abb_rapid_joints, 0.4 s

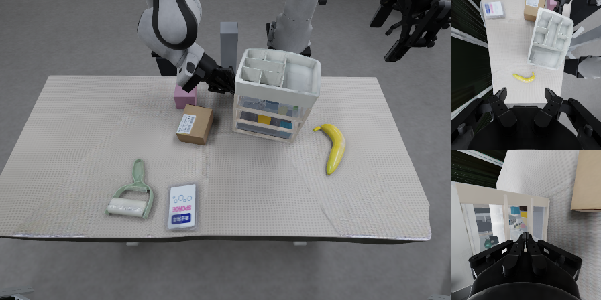R joints 56 4 -33 -160 115 133 -115, 336 10 94, 20 79 -58, -15 -57 -81, 1. L joints -1 -14 2 -119 0 105 47, 485 258 395, 0 0 -100, -100 3 0, 85. Camera 841 -27 659, -45 0 -89, 0 100 0
T_ROB_R: MoveAbsJ [56.5,4.2,-32.7,-159.6,115.4,132.8,-115.0], vmax, fine, tool0;
T_ROB_R: g_MoveTo 1.3;
T_ROB_L: MoveAbsJ [-0.8,-13.9,1.5,-118.9,0.2,105.3,47.2], vmax, fine, tool0;
T_ROB_L: g_MoveTo 84.9;

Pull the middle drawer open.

T_ROB_R: MoveAbsJ [57.8,-0.1,-31.6,-162.7,117.3,135.9,-116.1], vmax, fine, tool0;
T_ROB_R: g_MoveTo 0.0;
